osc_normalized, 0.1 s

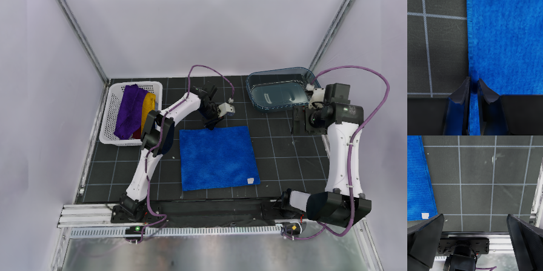R 239 -353 240, 49 0 -87, 0 -100 1, 86. L 396 -19 31, -5 -49 -87, -99 -8 10, 9. Camera -179 24 954, 50 0 -87, -2 -100 -1

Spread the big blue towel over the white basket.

[0.000, 0.000, 0.000, 0.000, 0.000, 0.000, -1.00, 0.026, 0.039, 0.035, 0.001, 0.001, 0.110, 1.00]
